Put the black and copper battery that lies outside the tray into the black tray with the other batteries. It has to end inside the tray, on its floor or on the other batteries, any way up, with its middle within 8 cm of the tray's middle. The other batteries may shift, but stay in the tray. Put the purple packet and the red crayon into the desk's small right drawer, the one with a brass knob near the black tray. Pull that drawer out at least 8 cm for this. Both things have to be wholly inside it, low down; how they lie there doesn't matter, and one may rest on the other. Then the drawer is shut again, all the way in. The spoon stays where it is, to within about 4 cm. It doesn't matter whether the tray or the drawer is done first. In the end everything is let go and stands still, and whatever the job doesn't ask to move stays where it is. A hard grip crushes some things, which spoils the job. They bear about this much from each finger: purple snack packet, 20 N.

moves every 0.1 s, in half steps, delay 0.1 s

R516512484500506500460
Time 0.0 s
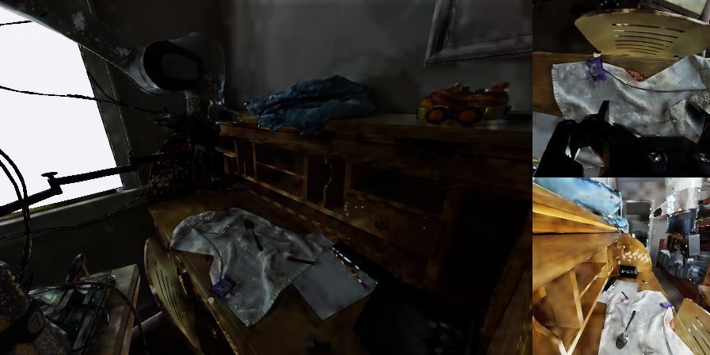C520 R457556383486599492434497575082e382448313

R531524472500512497460
R550538456501518496460
R564548445500522494461
R567550439500524494471
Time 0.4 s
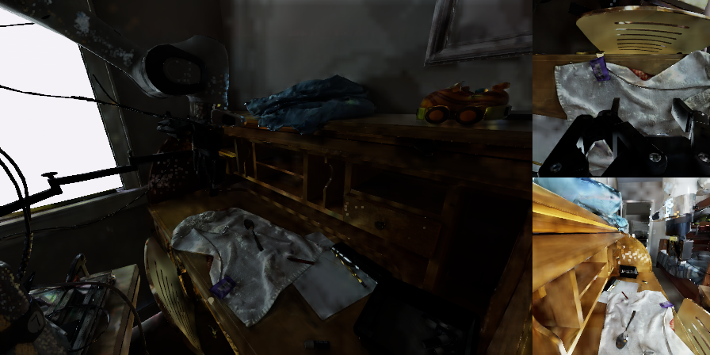C520 R461560378486599494440496580050e383449314

R567552439499524493480
R568552441499524493490
R567550442499524493500
R568550441497524494500
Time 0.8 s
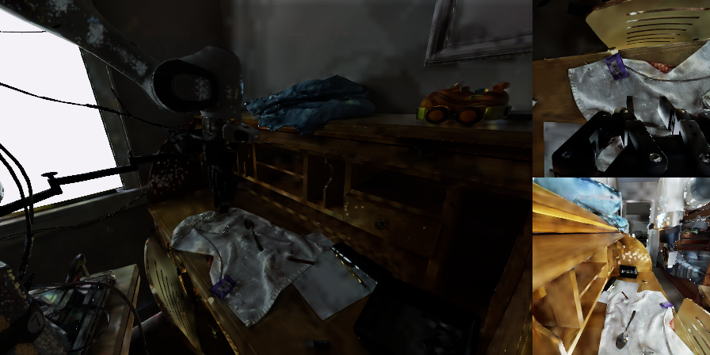C520 R471568369488599496450497586030e388449315

R568550441497524494500
R568550441496524493500
R568550441497524492500
R569550442499524493500
